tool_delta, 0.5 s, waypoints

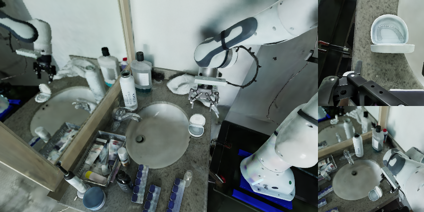R 221 615 545, -9 86 -51, -97 3 22, 87. Camera 700, 0 73 68, 100 0 0

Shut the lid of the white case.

R509508498498506498501
